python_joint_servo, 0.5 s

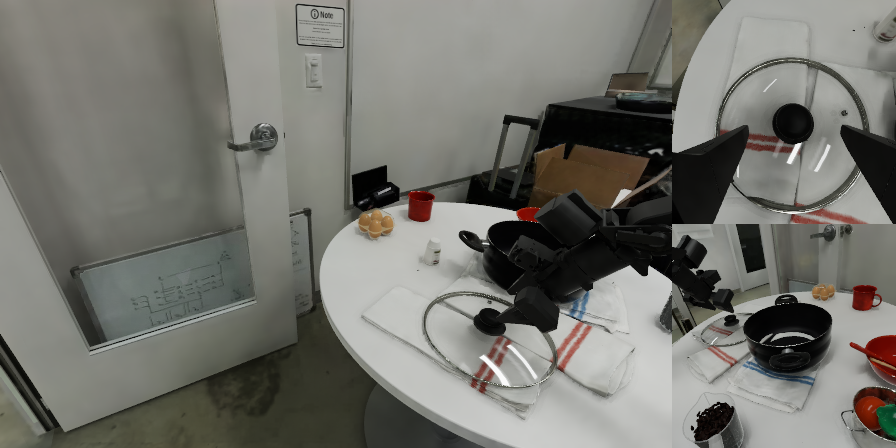R joints 19 137 91 -11 0 0, 530 179 103, 52 18 -83, 33 -95 0, 86. Camera 339 709 510, 72 -51 -47, -58 -82 1
arm.servo_j([0.324, 2.396, 1.595, -0.188, -0.004, -0.007])
arm.gripper.move(0.086)

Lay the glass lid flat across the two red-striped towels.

arm.servo_j([0.327, 2.133, 1.448, -0.305, 0.002, -0.005])
